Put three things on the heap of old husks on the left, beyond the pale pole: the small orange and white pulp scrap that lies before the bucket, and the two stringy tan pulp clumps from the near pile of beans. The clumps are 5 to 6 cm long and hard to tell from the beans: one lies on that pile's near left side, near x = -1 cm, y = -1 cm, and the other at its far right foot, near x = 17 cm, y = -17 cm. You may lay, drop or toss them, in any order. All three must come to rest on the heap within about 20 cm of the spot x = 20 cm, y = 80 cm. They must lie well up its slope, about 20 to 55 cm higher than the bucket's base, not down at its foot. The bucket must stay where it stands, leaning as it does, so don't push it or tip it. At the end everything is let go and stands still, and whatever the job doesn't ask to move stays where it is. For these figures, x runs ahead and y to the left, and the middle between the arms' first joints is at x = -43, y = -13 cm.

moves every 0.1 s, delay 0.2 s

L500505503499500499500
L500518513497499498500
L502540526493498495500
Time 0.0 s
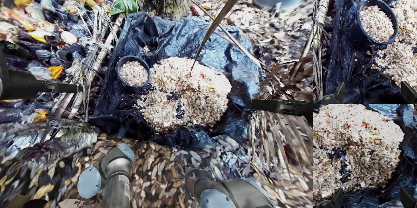C567 R581574279507588547599500486088 L410572299504587548599502488088

L507568541489496493500
L518598553485494491500
L534628558481493491500
L532608546484494493500
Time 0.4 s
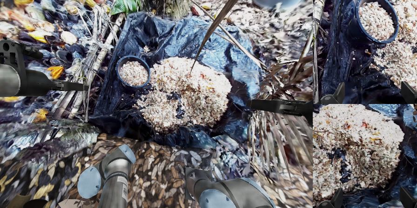C567 R581574279507588547599500486088 L411580305507589544599498490088

L548627540482493495500
L539595526486495497500
L555617519484494498500
L570637507482493500500
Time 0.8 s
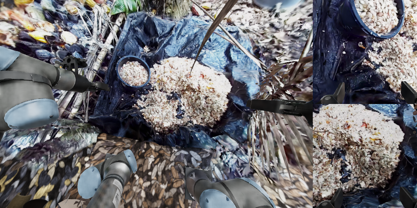C567 R581574279507588547599500486088 L418607317511594531599490496088

L560614502485494501500
L571629487483494503500
L553594485488495503500
L559606472487495505500
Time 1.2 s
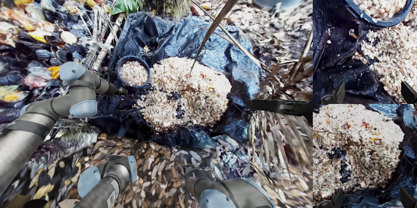C567 R581574279507588547599500486088 L432636321511598519599488503088

L561610459487494507500
L549588464490496506500
L547587457491496507500
L540575457492496507500
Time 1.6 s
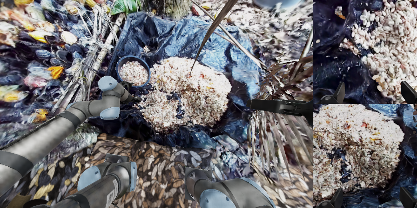C567 R581574279507588547599500486088 L446661315507599508599492508088

L531561462494497506500
L521542472496498504500
L512526482498499502500
L506514490
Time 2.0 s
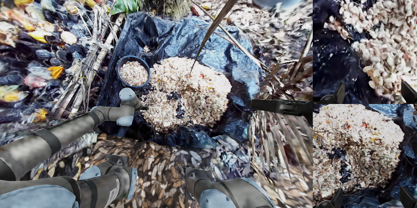C567 R581574279507588547599500486088 L456680306502600501599498512088

L503507495
L502503498
hold
hold
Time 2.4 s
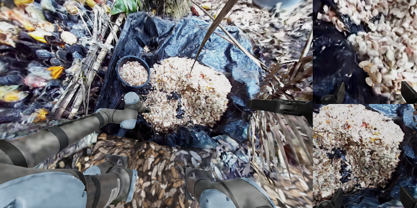C567 R581574279507588547599500486088 L459685303500600500599499512088

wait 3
L498505503500500501500
L498510505
L497515507500501502500
L497518509
L497520509500501502500
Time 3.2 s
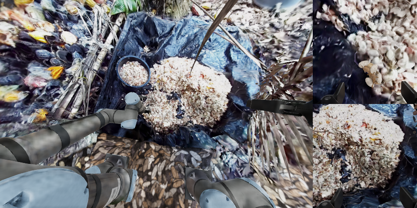C567 R581574279507588547599500486088 L459686303500600500599500512088

L497521509
L497522508500501502500
L498521507
L498517505
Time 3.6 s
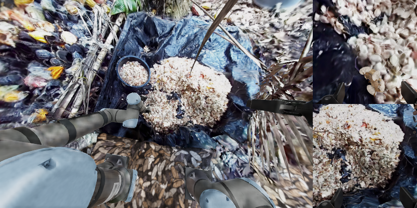C567 R581574279507588547599500486088 L458691305498600500599502512088

L499516504
L499515504
L499511503
L499510503
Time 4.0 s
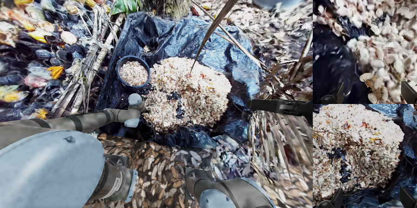C567 R581574279507588547599500486088 L457695306497600500599503511088

L499509502
L499508502
L499508502
L499506501
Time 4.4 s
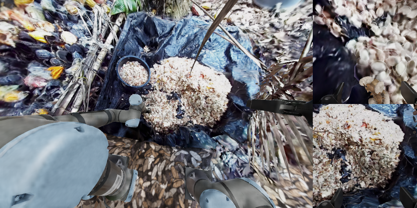C567 R581574279507588547599500486088 L457698306497600500599503511088

L499506501
L499504501500500501460
L499502501500500501460
L499501501500500501460
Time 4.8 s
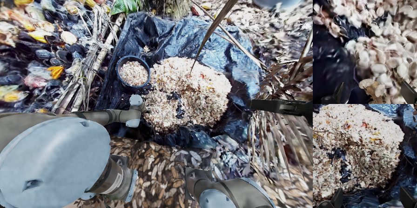C567 R581574279507588547599500486088 L457700306497600500599503511088

hold
L500500501500500500460
L500500500500500500460
L500500500500500500460
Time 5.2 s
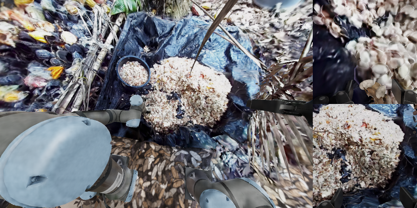C567 R581574279507588547599500486088 L457700306497600500599503511058

L500500500500500500460
L500499500500500500460
L501496499500500500461
L502493499500500500464
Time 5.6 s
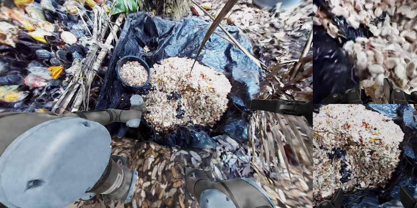C567 R581574279507588547599500486088 L458700307497600500599503511038

L502494500500500500464
L501495500500500500464
L501496501
L500497501
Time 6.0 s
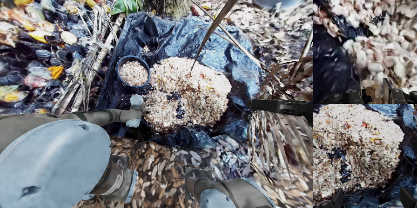C567 R581574279507588547599500486088 L458699306497600500599503511037

L500498501
L500498501
hold
hold
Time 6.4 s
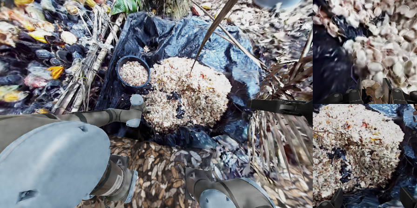C567 R581574279507588547599500486088 L459698306497600500599503511037

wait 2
L500494500
L500488499
L500483499
L501479499
L501483500
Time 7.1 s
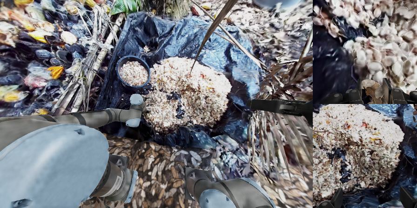C567 R581574279507588547599500486088 L459697306497600500599503510037

L501488500
L501493500
L501497500
hold
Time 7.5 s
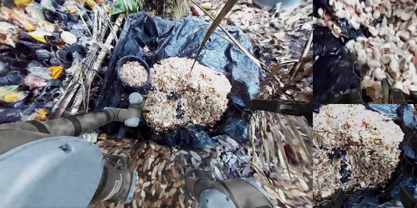C567 R581574279507588547599500486088 L459692306497600500599503511037

hold
hold
hold
L495493507502499501490
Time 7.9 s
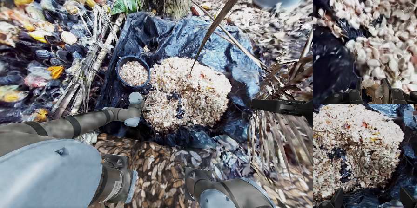C567 R581574279507588547599500486088 L459692306497600500599503511037

L481471528507495502490
L458435556514489505490
L428390581523483508490
L435401571520484507490
L448423551515488506490
L429394553519484508490
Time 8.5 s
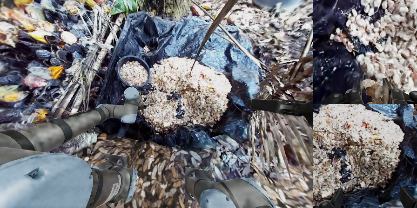C567 R581574279507588547599500486088 L451679317493599509598505518037

L444418538515488506490
L412368544522481510490
L428393531518484508490
L444417521514488506490
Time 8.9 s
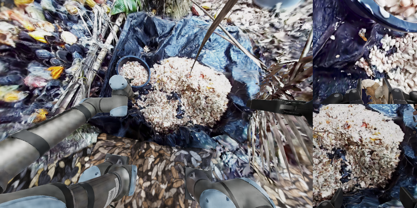C567 R581574279507588547599500486088 L436656331486596523595507530037

L423380514519482509490
L439405507515486507490
L412358496522479511490
L430386492517483509490
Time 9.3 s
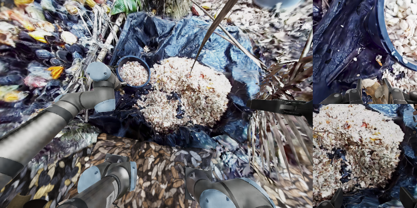C567 R581574279507588547599500486088 L420631337476591534590508543037

L447414491513487507490
L436390476516483509490
L429370461519480511490
L439388464516483509490
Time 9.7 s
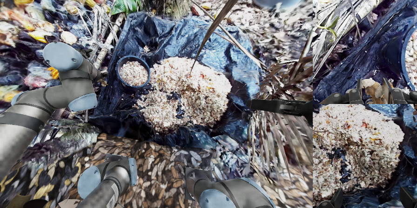C567 R581574279507588547599500486088 L403604336464583543582507556037

L442386455516482510490
L456410459513486508490
L469437469509489506490
L481460479506493504490
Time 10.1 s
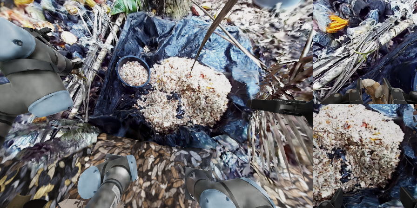C567 R581574279507588547599500486088 L388576328451574547573504568037

L489479488503496502490
L494490494
L496495497
L497498498
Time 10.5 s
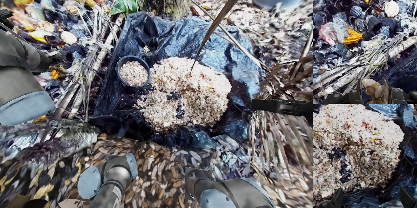C567 R581574279507588547599500486088 L383564322445569548568503573036

L498499499
hold
hold
hold
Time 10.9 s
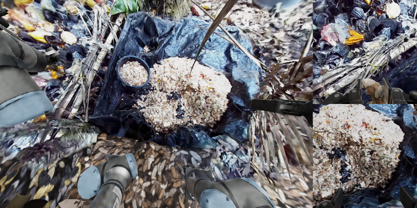C567 R581574279507588547599500486088 L382563321445568548567503574036

hold
L498500504
L489497516499500499490
L474494534497500498490
L455492556495501497490
L433494577493501496490
L410498594492501494490
